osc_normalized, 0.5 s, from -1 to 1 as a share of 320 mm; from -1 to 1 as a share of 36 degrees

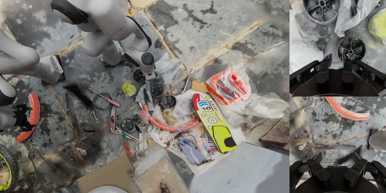R 329 -248 317, 0 0 -100, -100 -1 0, 85. L 207 462 84, -5 0 -100, 2 -100 0, 29. Camera 467 375 1170, -8 2 -100, 29 96 0

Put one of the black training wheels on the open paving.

[0.000, 0.000, 0.000, 0.000, 0.000, 0.000, -1.00, 0.000, 0.000, 0.002, 0.000, 0.000, 0.000, 0.30]
